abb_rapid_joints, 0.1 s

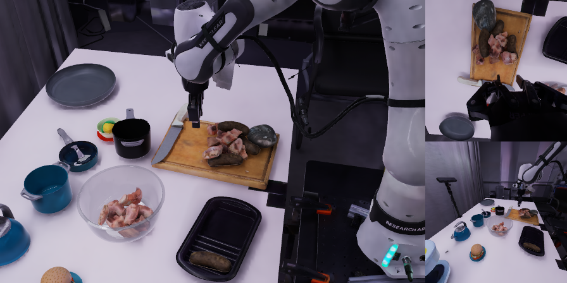R joints -26 22 -3 -121 0 144 -33, 505 -281 159, -2 -2 -100, -9 100 -2, 50. Camera 260 712 970, 15 -74 -66, -98 -20 0
MoveAbsJ [-25.8,21.9,-2.8,-121.2,-0.1,143.6,-33.4], vmax, fine, tool0;
g_MoveTo 49.9;

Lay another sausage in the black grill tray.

MoveAbsJ [-28.7,19.0,-2.3,-123.3,1.9,142.9,-38.4], vmax, fine, tool0;
